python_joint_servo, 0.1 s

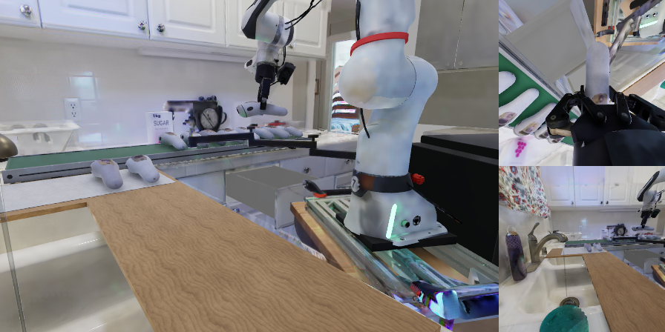R joints -66 10 -13 -107 16 99 -79, 172 -491 195, 16 34 -93, 5 94 35, 59. Camera 400 591 237, -16 -96 -22, -99 17 0
arm.servo_j([-1.147, 0.172, -0.220, -1.872, 0.280, 1.720, -1.380])
arm.gripper.move(0.059)

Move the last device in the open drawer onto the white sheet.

arm.servo_j([-1.097, 0.095, -0.185, -1.992, 0.336, 1.835, -1.256])
arm.gripper.move(0.019)
